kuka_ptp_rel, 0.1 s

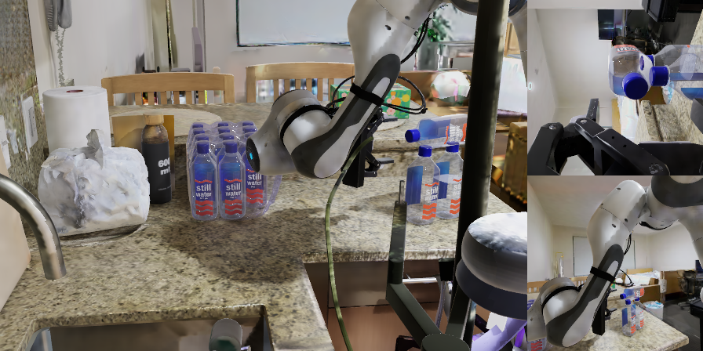R joints 36 17 4 -124 -58 68 60, 418 39 208, 1 -100 -2, 0 2 -100, 88. Camera -588 851 547, 85 -42 -32, -44 -90 0

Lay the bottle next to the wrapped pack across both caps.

PTP_REL {A1 0.18, A2 0.16, A3 0.14, A4 0.52, A5 0.13, A6 -0.39, A7 -0.17}
GRIP(87.6)
